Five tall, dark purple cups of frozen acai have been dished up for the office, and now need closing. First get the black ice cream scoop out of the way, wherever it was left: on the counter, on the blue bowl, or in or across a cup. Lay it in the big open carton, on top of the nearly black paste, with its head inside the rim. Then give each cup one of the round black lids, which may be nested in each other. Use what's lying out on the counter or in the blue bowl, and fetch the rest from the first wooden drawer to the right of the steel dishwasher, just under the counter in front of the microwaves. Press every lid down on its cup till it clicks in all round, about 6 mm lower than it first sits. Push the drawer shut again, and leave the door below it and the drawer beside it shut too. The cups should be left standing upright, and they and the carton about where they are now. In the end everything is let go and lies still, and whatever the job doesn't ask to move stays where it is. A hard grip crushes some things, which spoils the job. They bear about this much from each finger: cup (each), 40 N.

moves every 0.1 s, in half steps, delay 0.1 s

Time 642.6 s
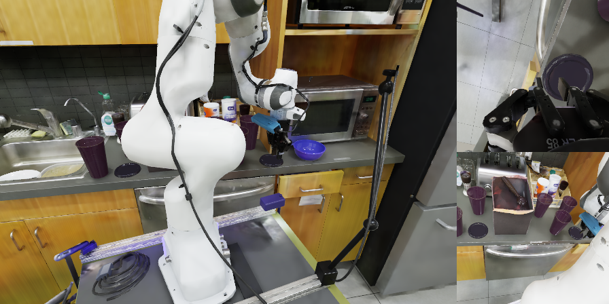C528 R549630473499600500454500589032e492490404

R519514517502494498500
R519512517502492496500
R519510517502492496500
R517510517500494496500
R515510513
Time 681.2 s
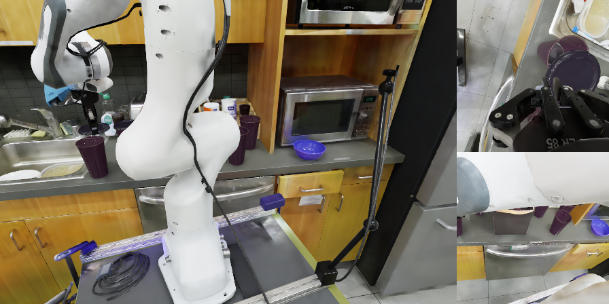C528 R380590448488598517450479584013e468476366

R491510520502506496490
R491510520502506496490
R491510520502506498490
R493506518502506498490
R497502518504504498490
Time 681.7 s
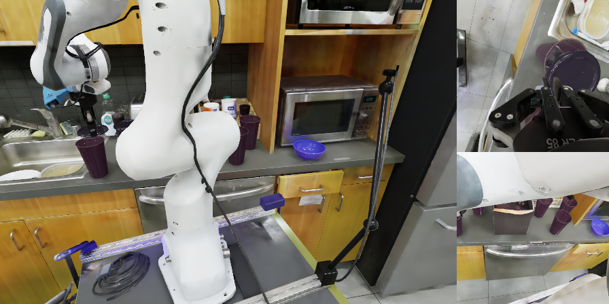C528 R378592449489598516451481585013e465477369

R501500516504504498490
R503498514504504498490
R503498512504506498490
R503498512504504498490
R502498510
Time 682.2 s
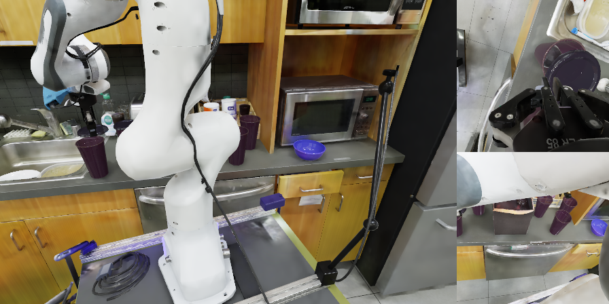C528 R377593450490598517451480585013e464477370

R502500508
R502500504
hold
hold
hold
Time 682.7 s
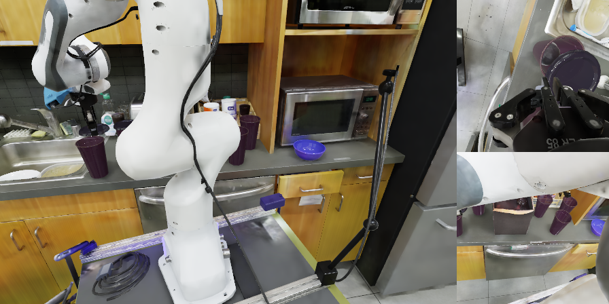C528 R378593452490598518452480585013e464477371

R490510492
R481520489
R481520489
R479522489
R480520493
R480520493
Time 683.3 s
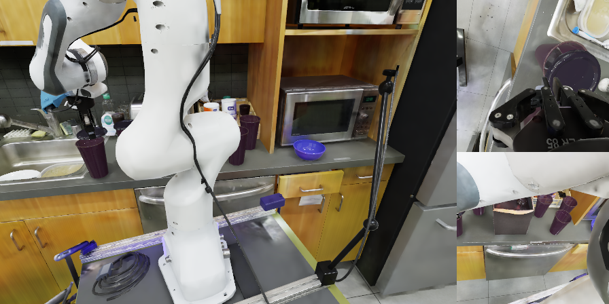C528 R376595450491598517452481585013e463478372

R480518493
R484512495
R486514497
R490514496
R490518496
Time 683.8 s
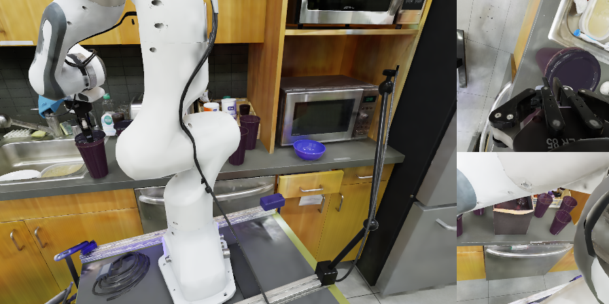C528 R374598449491598517452481585013e461478374

R492514496
R492510496
R494504496
R494502498
R494500498
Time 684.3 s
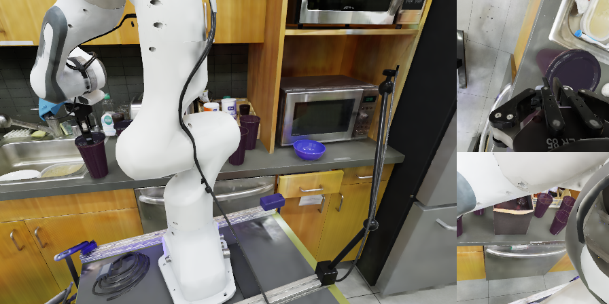C528 R373600449491598517452481585013e460479375

R494500498
R496500496
R498502496
hold
hold
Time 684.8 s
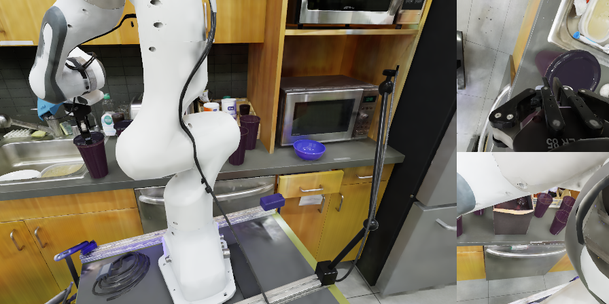C528 R372600448490598517452480585013e460479375

R504502500
R506502500
R506500500
R504500500
hold
